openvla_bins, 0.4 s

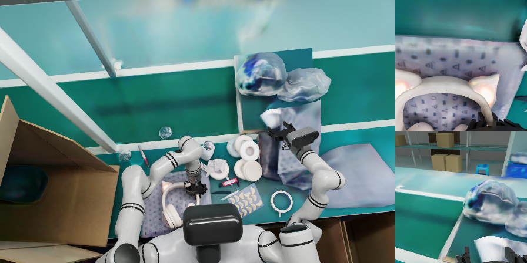R 322 -16 1122, -27 -52 81, 94 -32 11, 64. L -1 275 1199, 9 70 71, 98 -18 5, 14. Camera 1272, -1 -34 -94

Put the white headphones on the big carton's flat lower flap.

128 128 128 128 128 128 255 126 126 120 128 127 127 0
